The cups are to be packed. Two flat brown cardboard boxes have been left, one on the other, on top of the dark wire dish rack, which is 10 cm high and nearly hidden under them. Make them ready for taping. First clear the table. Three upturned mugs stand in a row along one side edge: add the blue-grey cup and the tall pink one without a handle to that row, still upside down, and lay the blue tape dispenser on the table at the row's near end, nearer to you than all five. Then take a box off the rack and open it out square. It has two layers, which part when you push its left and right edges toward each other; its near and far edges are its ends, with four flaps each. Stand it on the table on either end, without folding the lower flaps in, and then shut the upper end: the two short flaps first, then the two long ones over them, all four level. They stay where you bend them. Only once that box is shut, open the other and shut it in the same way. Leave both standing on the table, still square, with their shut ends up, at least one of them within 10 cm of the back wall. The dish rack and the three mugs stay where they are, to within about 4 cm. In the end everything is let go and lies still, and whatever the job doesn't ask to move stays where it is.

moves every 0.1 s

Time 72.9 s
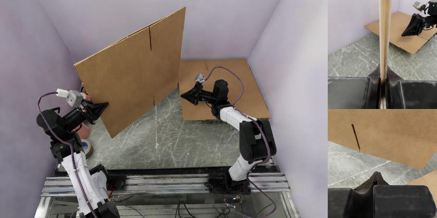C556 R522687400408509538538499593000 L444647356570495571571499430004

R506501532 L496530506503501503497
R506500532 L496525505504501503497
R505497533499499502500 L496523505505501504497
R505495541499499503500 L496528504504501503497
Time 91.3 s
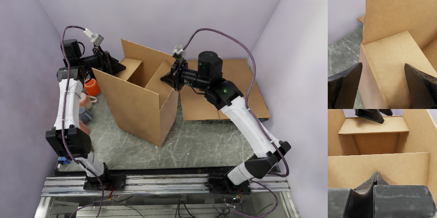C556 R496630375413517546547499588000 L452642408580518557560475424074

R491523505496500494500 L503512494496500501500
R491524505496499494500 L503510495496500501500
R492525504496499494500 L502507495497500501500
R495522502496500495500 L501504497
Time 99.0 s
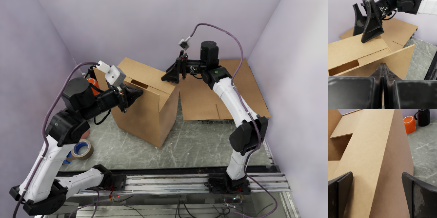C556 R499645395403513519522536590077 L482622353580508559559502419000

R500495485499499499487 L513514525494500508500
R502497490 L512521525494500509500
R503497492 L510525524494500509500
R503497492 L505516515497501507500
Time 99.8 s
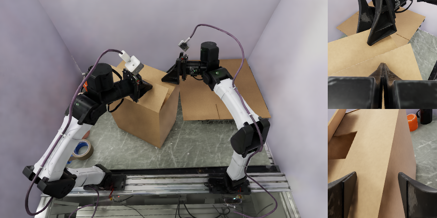C556 R499644392403515518523538590071 L489631366579521558559500420000

R501497497 L502527508496501507500
R500497498 L501528506496500507500
R500497499 L501527505496500507500
R500497500 L501526505496501507500
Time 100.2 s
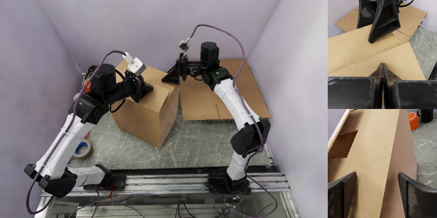C556 R500644392403516518523538590071 L489634367578524558559500419000

R500497500 L501524505497501507500
R500497500 L500525504497501507500
R500497500 L500526504496500507500
R500497500 L500524503497500506500
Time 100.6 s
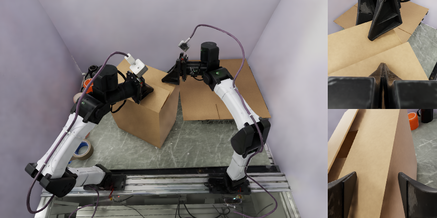C556 R500644392403516518523538590071 L489637367578526557559500419000

R500497500 L500519503497500505500
R500497500 L500517502497500505500
R500497500 L499514502498500504500
R500497500 L499514502498500504500
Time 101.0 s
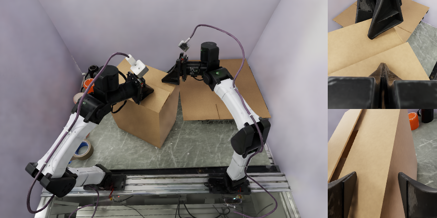C556 R500644391403515518523538590071 L489638367578527557559500419000

R500497500 L499514502498500504500
R500497501 L499512501498501504500
R500497501 L499509501499501503500
R500498501 L499508500499500503500
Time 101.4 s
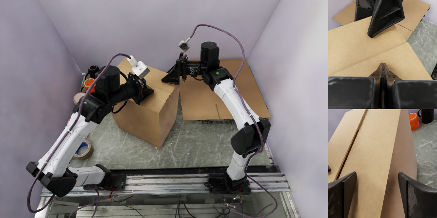C556 R499644391403515518522538590071 L490640368578528556559501419000

L499507500
L499505500
L499503499
L499502499
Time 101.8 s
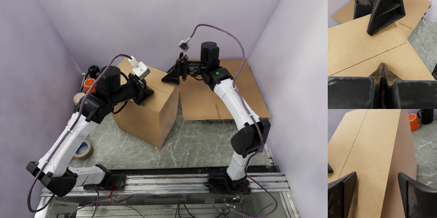C556 R499644392403515518522537590071 L489641368577530556558501419000

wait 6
R500480500501502505500 L499483499501500496500
R499462501502504511500 L500465499503500491500
R507449496504505513500 L492452488505499489514
R516441490505505513500 L486441478507499487505
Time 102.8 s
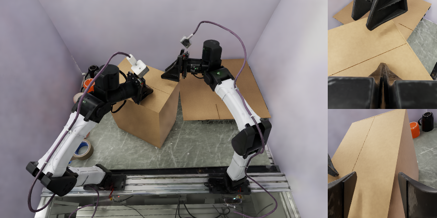C556 R499636391402507519521538590071 L488638367577529557559500420005

R528454490507506509494 L477449469507497489509
R537471494507506505494 L469460461506495492500
R543489500506507501495 L464471459505493494506
R543507503504508499490 L463482461503492495513
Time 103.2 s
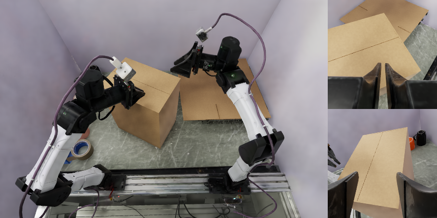C556 R510624386403498525523530593064 L480630357575523562563501423011

R542518504504509497490 L465494466502492496512
R540522503505509496493 L468504471500492497509
R536526500507510495489 L473517478498492498513
R532531498509511495490 L475524484498491498513
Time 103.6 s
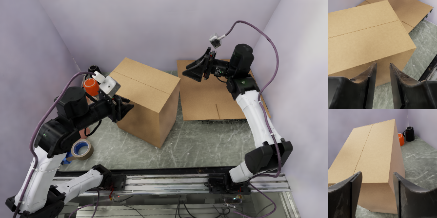C556 R521629385406500533532526591050 L469634346570524567569502427029

R526534497508510495493 L480524490499492498510
R519537500507510495490 L484527497499492498513
R514539504507511495491 L488525503500492497512
R510542506506512494493 L491527507500492497508
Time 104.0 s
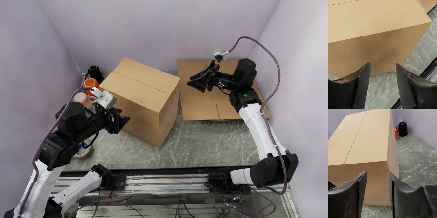C556 R526640381408502538538520590037 L463648343563531571574501433045

R507544507505512494492 L494526510501493497511
R505543507506512494492 L496521512504493495511
R502543505506511494494 L497518513505493495508
R499544504505511494491 L498519515506493494511
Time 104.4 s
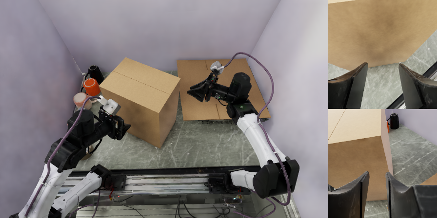C556 R527653379411505546546515588029 L460663345557538573579501438056

R498542504506511494492 L498518516506493494510
R498541505506511494494 L498517517506493494508
R498542505506511494492 L499517518507493493510
R498542505506511494492 L500517518508494493510
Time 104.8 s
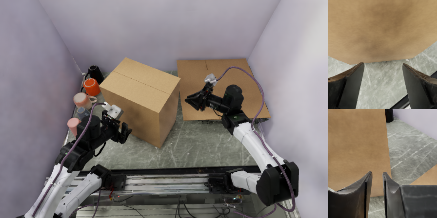C556 R525666377415508551552510585017 L458677348551541576583502444070

R498541505506511494494 L500517518509494493507
R498540504506511494493 L500516519511494492510
R497539505506511494494 L501515520513494491510
R498537505506511494500 L502513519513495490507
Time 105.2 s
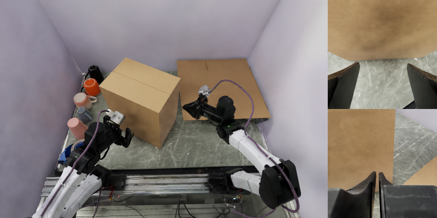C556 R522679374418511556557505582007 L456692350546542579586502449083

R495537504506510495492 L503512519514495490509
R494537503506510495492 L504511520516496489509
R492538502505509495500 L504512520517496489507
R491543505503507496500 L507511520515497490500
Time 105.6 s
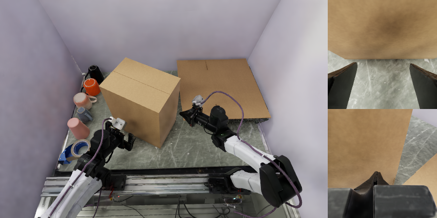C556 R519690372421512560560500580000 L455707353543538582588503452091

R492546509500505497500 L510506521514498490500
R497536510500504498500 L511493519513499491500
R493524512500504498500 L514485522511500491500
R488511513500504498500 L517478525509501492500
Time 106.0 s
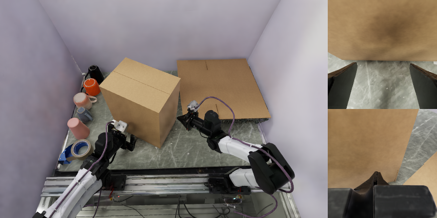C556 R516701373422516561562500579000 L455714356542536584589504454091

R486505516500505499500 L513477524508501493500
R488502520500506499500 L507478522507500493500
R490495528501507500500 L502469522511497492500
R489492532502506500500 L500463525514494491500
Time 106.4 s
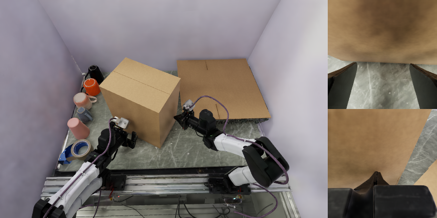C556 R512702376424518562563499578000 L455717360539539583590503457091

R487494537501506500500 L501463526514493491500
R487496539500505500500 L500465527513492492500
R485498542500506500500 L498465530512490492500
R485499545500506500500 L497462532513489492500
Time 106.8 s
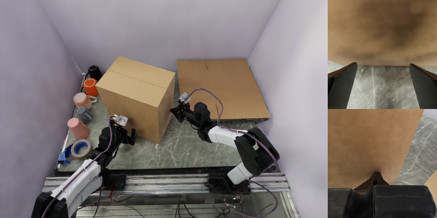C556 R507700386425517564565499576000 L453718364533539586593504463091

R485501548499506499500 L495459536515487491500
R484502550498506499500 L495455540516487491500
R490504538498505499500 L498454535516490491500
R491506538497506499500 L498453536516490491500
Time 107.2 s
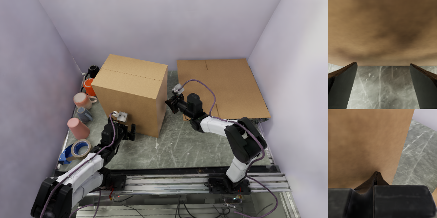C556 R501699397427516566566498575000 L450718370523539589596505473091

R491507539497506499500 L498453537517490490500
R491507539497506499500 L499456535516490491500
R491509542496506499500 L498458538515490491500
R491511543496506498500 L499457540515490492500
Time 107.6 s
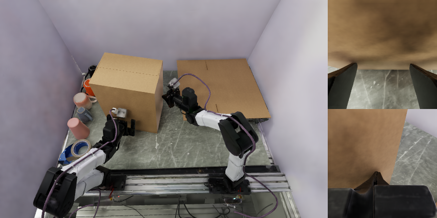C556 R496698407428516567568498573000 L448717376515538591598506481091

R491511543496505498500 L500455540516490491500
R492513546496506498500 L499456543516490492500
R493515546495506498500 L498458543516489492500
R493515547495506498500 L498460544515490492500
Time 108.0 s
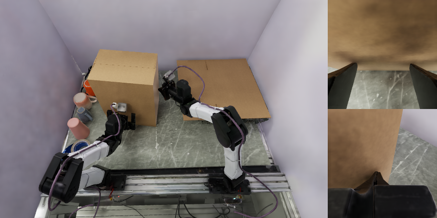C556 R491697419429516569570498572000 L446716383507537593599507490091

R493517548495505498500 L500460546515490492500
R494518548494505498500 L501460547515490492500
R494519548494505497500 L502461548515491492500
R494516548495503498500 L501462549514493493500
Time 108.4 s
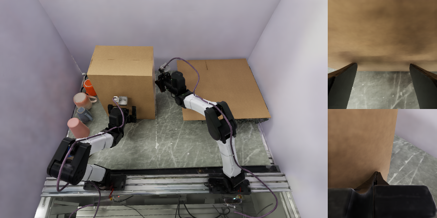C556 R486697433431517570571498570000 L445716393499535593600508498091

R495513547497502499500 L501463550514494493500
R495511546498501500500 L501464551514496493500
R510507524499500500500 L502465552514497493500
R524503502499499500500 L503465553513499493500
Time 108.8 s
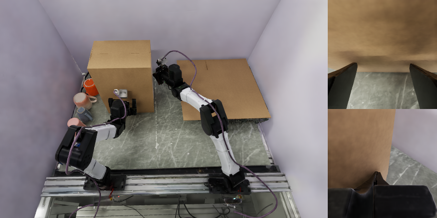C556 R484696444431515571571498570000 L444715404495535594600507503091

R533500485499499500500 L505465552513500494500
R533492474501499501500 L506464552513501494500
R527475469505498503500 L506466551513502494500
R522470464507497504500 L506467550512502495500
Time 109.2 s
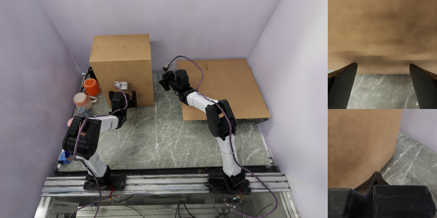C556 R493701434430521568570501572000 L443714416493533594600506505091

R518475462507496504500 L505468549512502495500
R518484462505496503500 L505468548512502495500
R517491465504497502500 L505470544511502496500
R514493476503498501500 L505472535510502496500
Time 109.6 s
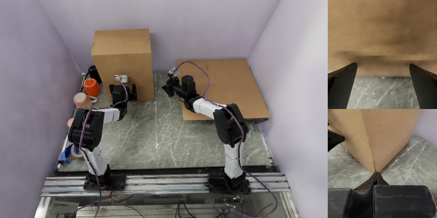C556 R497698421426519565566501575000 L443712427493530595600504506091

R513492480504498502500 L505473529509502497500
R511491484504498502500 L505475525509503497500
R512495483504499501500 L505475524509503497500
R512494487503499501500 L505476523509503497500
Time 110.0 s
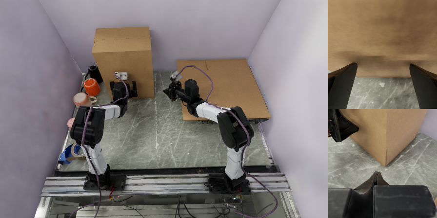C556 R499698414424518563564501577000 L443711431493530595600504506091

R511493490504500501500 L505476521508502497500
R510493492503500501500 L505476520508502498500
R510495493503500501500 L505476519508502498500
R510496494 L504476518509502498500
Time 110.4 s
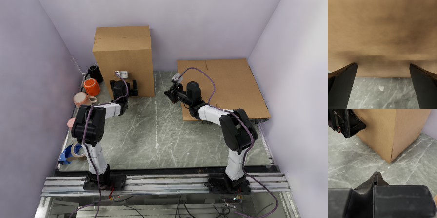C556 R500697411423516561562501578000 L443711433493530595600504506091

R510497494 L504476518509502498500
R510497495 L504476518508502498500
R509497498 L504475517509502497500
R507497501 L503475516509502497500
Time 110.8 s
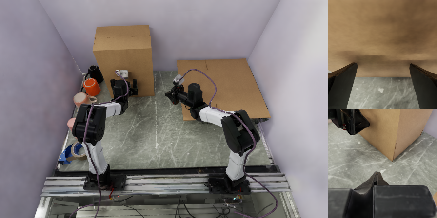C556 R501696408422516561562501579000 L443711434493530595600504506091

R507498502 L503475514509502497500
R507499502 L503475514509502497500
R507499502 L503475514509502497500
R506499503 L504475514509502497500
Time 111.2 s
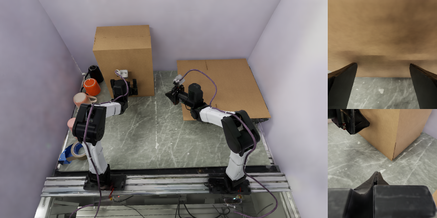C556 R502697409423515561562501578000 L443711435493530595600504506091

R505498503 L504476513508502498500
R502498502 L504479510508502498500
L503485506506502498500
L502491503504501499500
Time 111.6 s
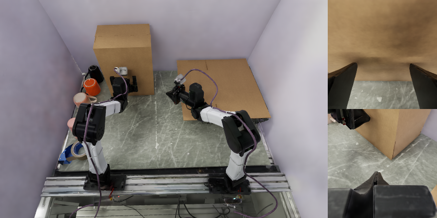C556 R503696409423514562563500578000 L444706438495524597600501504091

L501497500
L500499499
hold
L500502498
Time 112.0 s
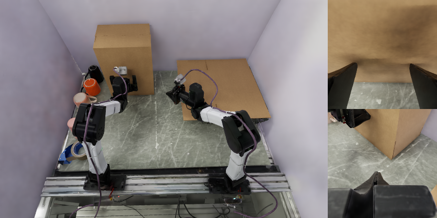C556 R503696409423514562563500578000 L444705438496522597600501504091

L500502498
L500502498
L500502498
L500502498
L500502499
L499502499
R503500491500498500500 L502496485501501502500
R505500482500497499500 L506490472503503503500
R506499475500496499500 L508485461505505505500
R507494469501495500500 L520478468510510508500
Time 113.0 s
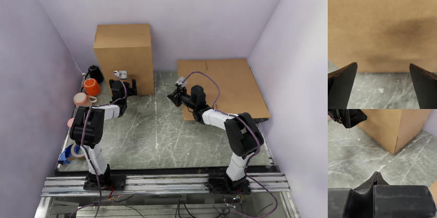C556 R505696404423516561562500578000 L444706431497523597600504502091

R508494465500494500500 L532474481515516511500
R509498461500494500500 L540480489517519513500
R508499461500494500500 L543490490516521516500
R508501460499494500500 L543495490516522516494
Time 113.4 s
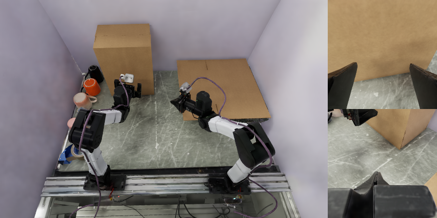C556 R509695393421515559559499580000 L454699428511508599598516488091

R508501460499493500500 L543500491515522517494
R509502460499493500500 L542506491514522517494
R509503460499493499500 L543508490513522517500
R508507459498493499500 L544508490514522517500
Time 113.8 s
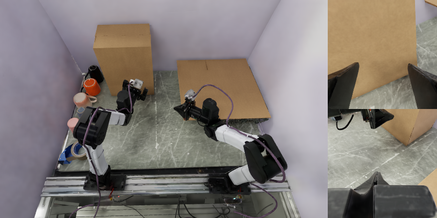C556 R512693382418513556556498583000 L463699427527499596592531474085

R508509459497493499500 L544508490514522517500
R509511458496493499500 L543509490515522517495
R509513458495493498500 L542509491515522516495
R509513458495493498500 L542506492516522516494
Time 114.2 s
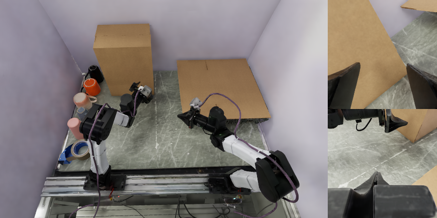C556 R517691369415511552552497585000 L475703425548493587578550461081

R509514458494493498500 L542503494516522515500
R509517458494493498500 L543499497518522514500
R509519457493493498500 L542499497518522514500
R508521457493492498500 L540502498518522514500
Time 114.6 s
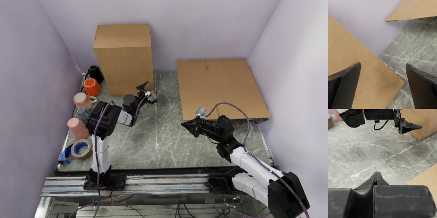C556 R521691358413510549549496587000 L484703425563489577564563457079

R508522457493492499500 L539506497517522515500
R508522456492492499500 L538507498517522514494
R508523456491492499500 L536508498517522514494
R508519458493493500500 L535511498517522514493
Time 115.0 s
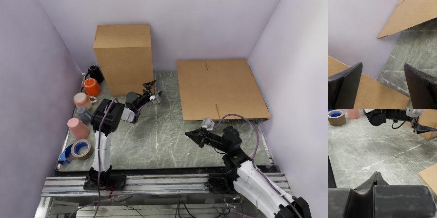C556 R524692345410507544544495590000 L493704427578487561546578458073

R507517460495493501500 L533513498517521514500
R504519472493494499500 L531515498516521514500
R500520484491496498500 L529519498515520514500
R497521493488497496500 L527521500513520514500
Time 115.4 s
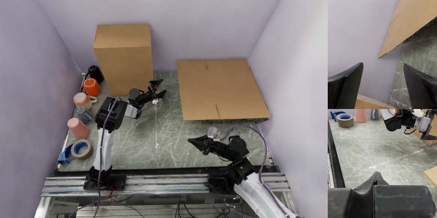C556 R527690336409501540540491591000 L502703428591486540527591470071

R497521496488498497500 L525523501512519513500
R497518497490498497500 L524525502511518512494
R497516497491498498500 L524525502511518512494
R497514497492498498500 L517525500506513510495
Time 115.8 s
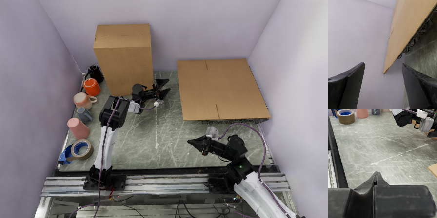C556 R527694336408505540540495592000 L509704429597489523515598484065

R498509497494498499500 L515524500505512509500
R499503497497498500500 L513524499504511508500
L514523501504511507500
R500498500 L510523500500508506500
